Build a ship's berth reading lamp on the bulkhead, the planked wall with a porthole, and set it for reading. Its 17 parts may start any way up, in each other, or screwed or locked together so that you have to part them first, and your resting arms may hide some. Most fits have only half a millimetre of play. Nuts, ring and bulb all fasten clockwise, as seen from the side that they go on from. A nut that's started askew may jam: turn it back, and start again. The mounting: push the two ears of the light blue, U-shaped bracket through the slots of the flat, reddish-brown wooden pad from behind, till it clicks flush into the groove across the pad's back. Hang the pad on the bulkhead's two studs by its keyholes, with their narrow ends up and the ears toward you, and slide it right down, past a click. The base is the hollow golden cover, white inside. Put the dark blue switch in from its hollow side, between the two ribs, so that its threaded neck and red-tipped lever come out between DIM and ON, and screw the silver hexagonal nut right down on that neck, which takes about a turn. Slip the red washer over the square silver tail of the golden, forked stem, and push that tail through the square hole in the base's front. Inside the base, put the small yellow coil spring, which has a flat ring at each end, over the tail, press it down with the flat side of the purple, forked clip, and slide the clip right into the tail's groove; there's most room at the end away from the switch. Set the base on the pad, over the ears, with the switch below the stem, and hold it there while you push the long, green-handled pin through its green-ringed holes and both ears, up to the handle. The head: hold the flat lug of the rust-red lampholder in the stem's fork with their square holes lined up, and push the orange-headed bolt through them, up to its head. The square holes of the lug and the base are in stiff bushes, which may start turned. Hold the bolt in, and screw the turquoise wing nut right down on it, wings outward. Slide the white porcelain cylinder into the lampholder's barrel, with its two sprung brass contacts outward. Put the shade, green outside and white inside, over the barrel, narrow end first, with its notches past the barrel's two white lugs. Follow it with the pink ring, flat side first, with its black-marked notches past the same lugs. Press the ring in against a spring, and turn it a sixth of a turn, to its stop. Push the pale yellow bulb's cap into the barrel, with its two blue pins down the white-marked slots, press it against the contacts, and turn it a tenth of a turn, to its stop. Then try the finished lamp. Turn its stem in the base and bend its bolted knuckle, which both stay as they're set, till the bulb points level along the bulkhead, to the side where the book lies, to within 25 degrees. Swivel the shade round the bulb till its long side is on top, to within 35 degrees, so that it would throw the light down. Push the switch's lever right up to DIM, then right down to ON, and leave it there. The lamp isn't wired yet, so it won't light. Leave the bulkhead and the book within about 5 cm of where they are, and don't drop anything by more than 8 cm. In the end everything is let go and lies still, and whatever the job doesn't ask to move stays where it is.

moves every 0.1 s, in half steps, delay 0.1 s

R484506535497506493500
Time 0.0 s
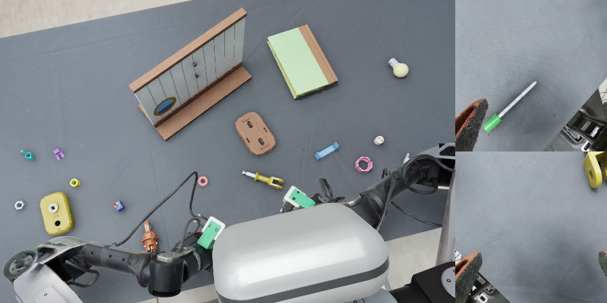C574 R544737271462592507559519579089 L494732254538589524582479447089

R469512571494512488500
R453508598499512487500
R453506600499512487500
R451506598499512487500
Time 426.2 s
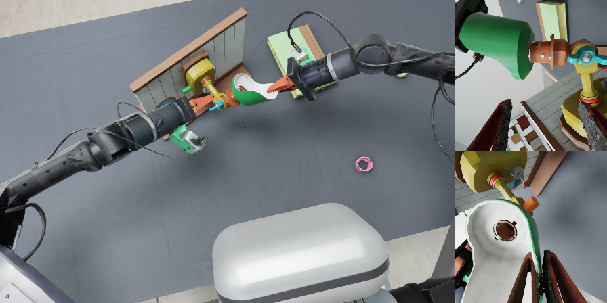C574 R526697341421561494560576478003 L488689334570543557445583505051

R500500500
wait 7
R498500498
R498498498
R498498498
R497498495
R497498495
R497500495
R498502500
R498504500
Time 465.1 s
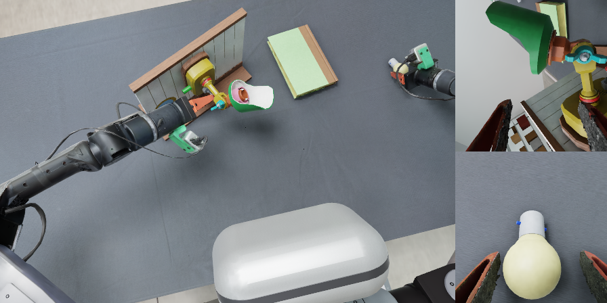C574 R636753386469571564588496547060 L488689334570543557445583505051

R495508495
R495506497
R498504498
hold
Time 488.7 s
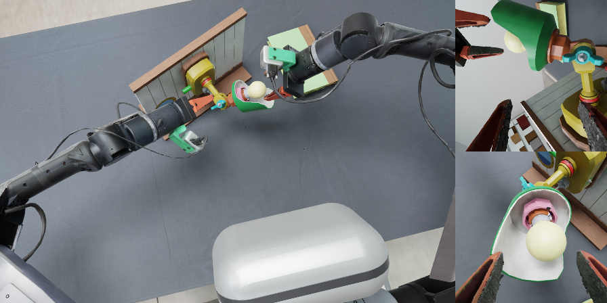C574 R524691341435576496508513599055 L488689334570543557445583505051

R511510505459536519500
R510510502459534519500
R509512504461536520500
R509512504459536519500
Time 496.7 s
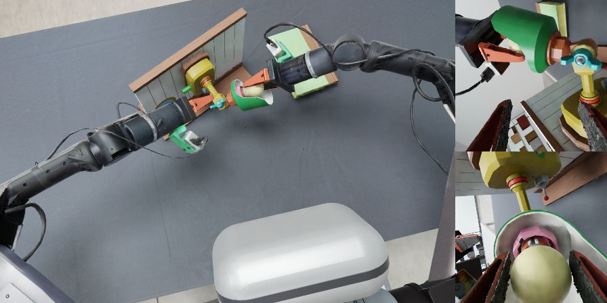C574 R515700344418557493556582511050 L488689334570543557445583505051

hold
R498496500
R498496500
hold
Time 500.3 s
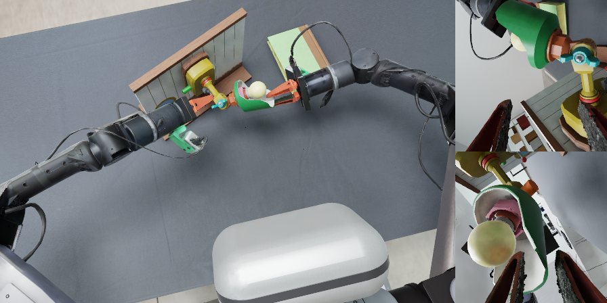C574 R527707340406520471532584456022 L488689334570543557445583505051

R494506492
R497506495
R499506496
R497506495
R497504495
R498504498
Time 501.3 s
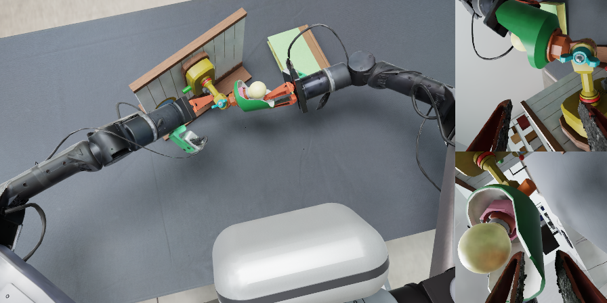C574 R526708339407520471532584456009 L488689334570543557445583505051

R500500500500500500491
hold
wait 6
R500498500485502501498
R502496498471506500498
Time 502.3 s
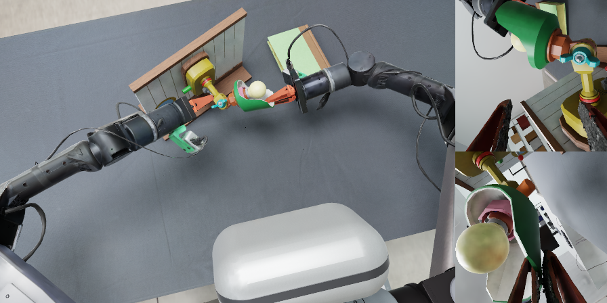C574 R526708339407520471532583455003 L488689334570543557445583505051

R502496498465508500498
R502498498465508500498
R503498497466508498498
R503496497466506498498
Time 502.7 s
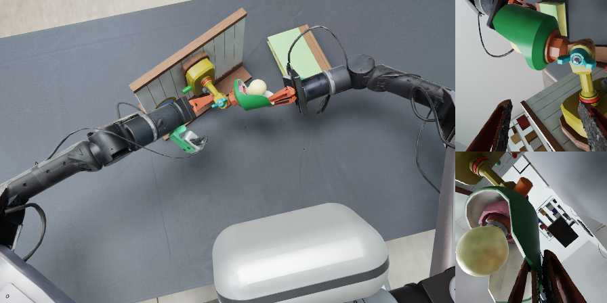C574 R525707338405513471530569434003 L488689334570543557445583505051

R502496498466506498498
R502498500466508496498
R502498502466508496498
R500498502466508496498
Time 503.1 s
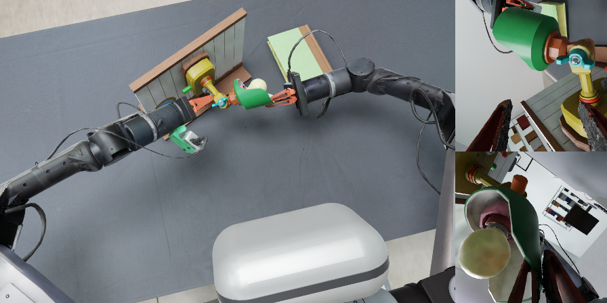C574 R525706338405509472529552420003 L488689334570543557445583505051

R500498502466506496498
R499498504466506496498
R499498506466506496498
R499498506466504496498
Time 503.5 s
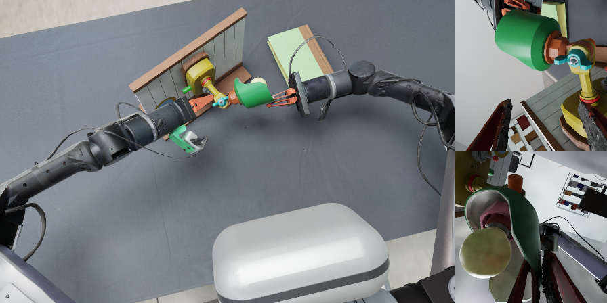C574 R525704338404504473527528408003 L488689334570543557445583505051

R498496508466504494498
R496492507466504494498
R496492507466502494498
R497492512469502493498
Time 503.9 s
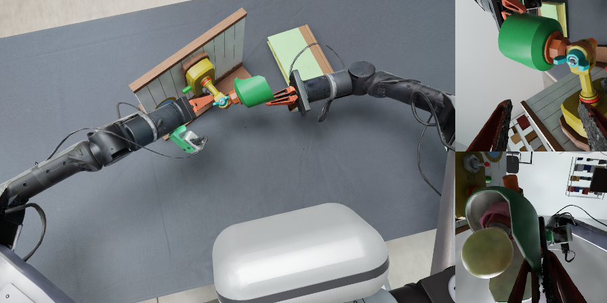C574 R525703339403502474526506404003 L488689334570543557445583505051

R495494511469502493498
R493494511469500493498
R493494511469500493498
R493494513469500493498
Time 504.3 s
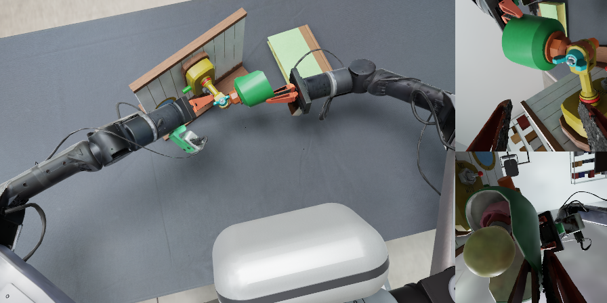C574 R525702340403500474525481405003 L488689334570543557445583505051

R493494513469500493498
R493496513469498491498
R491496514469498491498
R491496514469498491498
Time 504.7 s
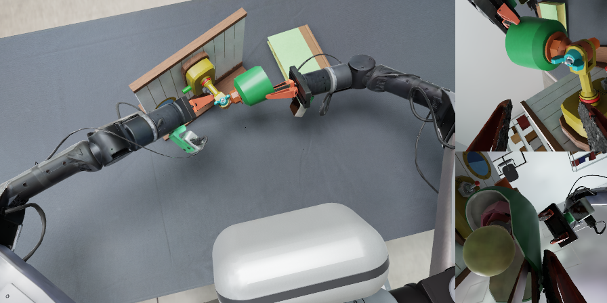C574 R525701343404500474524457413003 L488689334570543557445583505051

R488496516469496491498
R488496516471496491498
R488498516471494491498
R488498516470494489498
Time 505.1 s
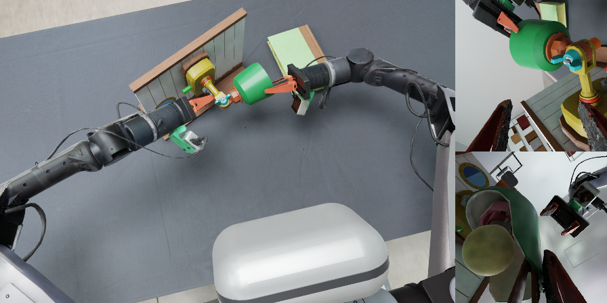C574 R524700346404499471522434428003 L488689334570543557445583505051

R486498515474494490498
R487500513477494491498
R488500509483496494498
R488500509483494494498
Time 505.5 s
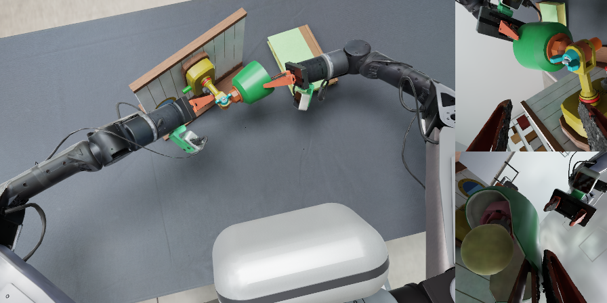C574 R523700349405500468520422441003 L488689334570543557445583505051

R487500511479494491498
R485502511481494492498
R487500503493496496498
R490500500
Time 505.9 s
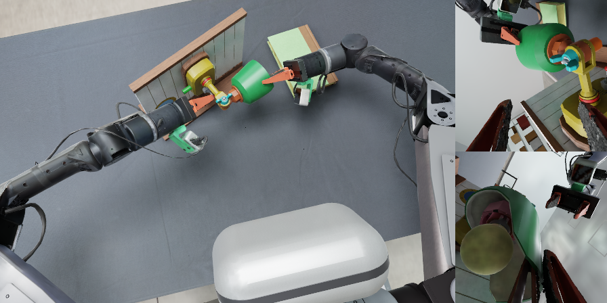C574 R522700351407500464518414453003 L488689334570543557445583505051

R494500501
R494500501
R492500500
R492500500
R494500501
R494500499
R494500499
R496500501
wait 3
R498500500500502500519
R498500500500502500519
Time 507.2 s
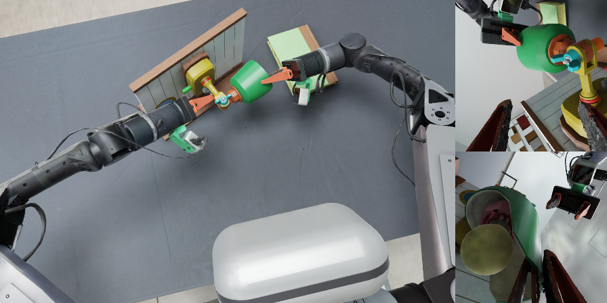C574 R521700352406501466517414452007 L488689334570543557445583505051

R503498495498498502513
R514500501
R514502503
R510502502
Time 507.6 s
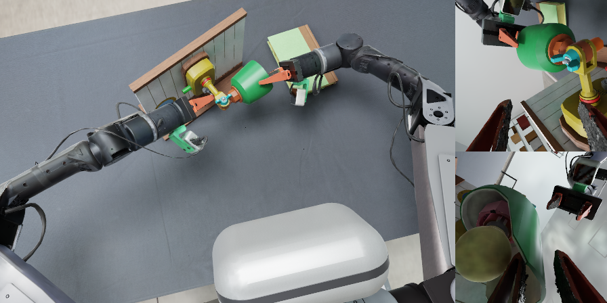C574 R520700351407500464518414452020 L488689334570543557445583505051

R506500501
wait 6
R530498511 L474526486495486497470
R562496524502500500500 L449552474490474491470
R559470530 L437572471489468487483
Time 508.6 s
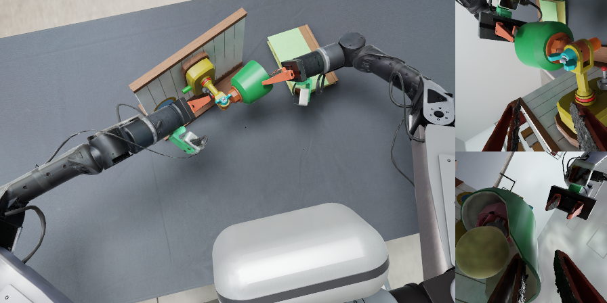C574 R526700351407500462519414453020 L485693332567542561448585497023

R540446523 L435574481489464483500
R518418512 L468574507494468480500
R506410508 L495576532495470478500
R503440505 L528572547496476474500
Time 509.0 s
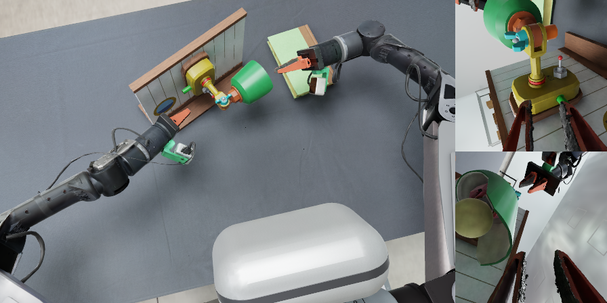C574 R530688354407500463518413453020 L475706334555536575465592482021

R505472505 L550566552498480473500
R502494502 L567562548501486476500
L576558546501490478500
L554538525499496487500
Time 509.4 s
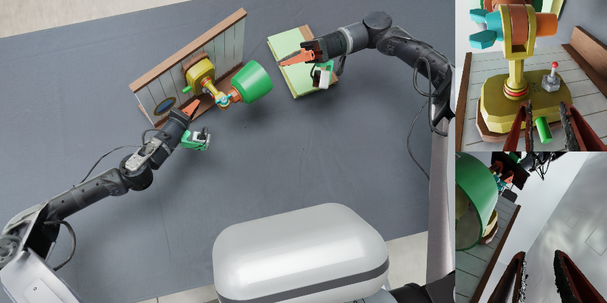C574 R531685355407500464518414452020 L484717345551526582485596478021

L530516505
L504504499
hold
hold
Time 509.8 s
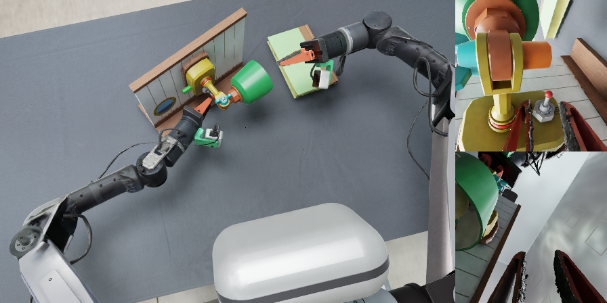C574 R531685355407500464518414452020 L488719346552526582486597478021

L502508511502500500500
L504514519
L503518521502498502500
L517508514
L518504512
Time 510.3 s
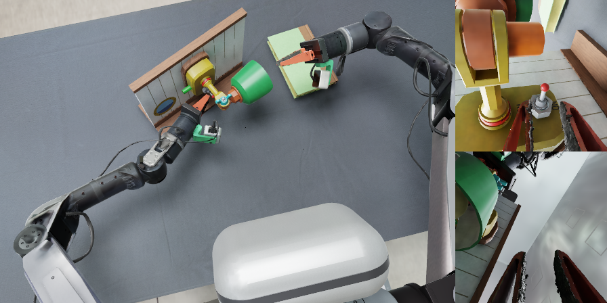C574 R531685355407500464518414452020 L487721349550526583485597479021

L513502513
L511502515
L513500515
L514500511
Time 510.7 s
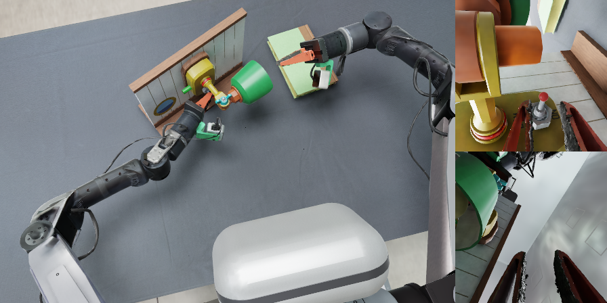C574 R531685355407500464518414452020 L489722351550526583485597479021

L511498507
L508498502
L504498501
L504498501
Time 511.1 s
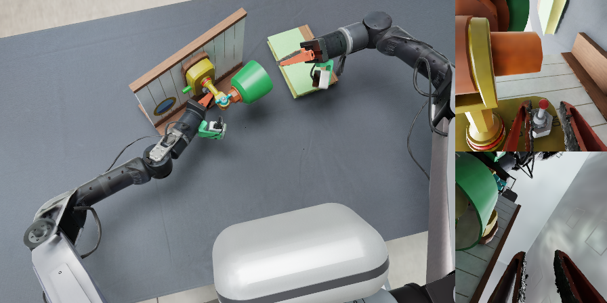C574 R531685355407500464518414452020 L490722352550526583485597479021

L504498501
L504498501
hold
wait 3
L500498502502500500489
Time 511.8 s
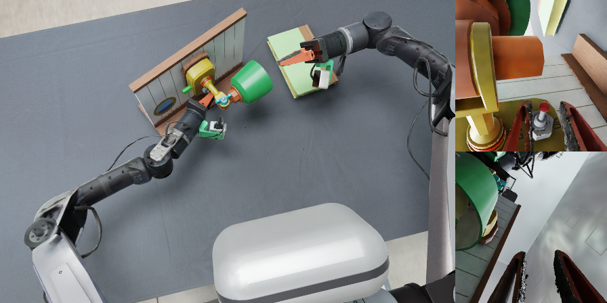C574 R531685355407500464518414452020 L490722352550526583485597479021

L500500502500500500489
L500500500500500500494
hold
hold
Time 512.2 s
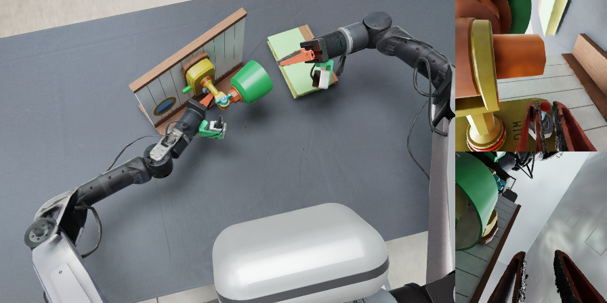C574 R531685355407500464518414452020 L490722352550526583485597479009

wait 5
L498496500
L496492499
L495488503
L497486503
L500484502500500502500
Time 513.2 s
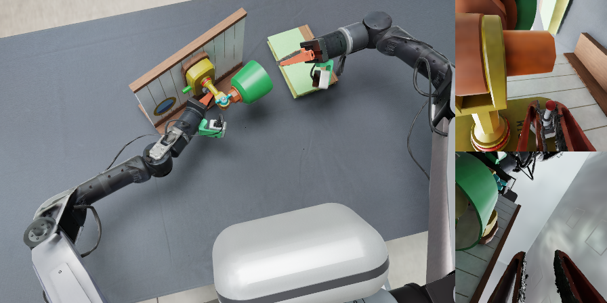C574 R531685355407500464518414452020 L490721353550526583485597479009

L500482502
L500484502
L500486502
L499486504
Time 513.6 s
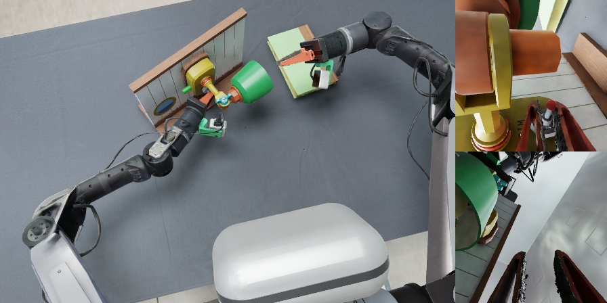C574 R531685355407500464518414452020 L490721353549527582486596477009

L500486502
L499486504
L499486504
L499488504
L500490502
L500492502
L500492502
L500500500500500500500
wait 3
L500494500
L500490502
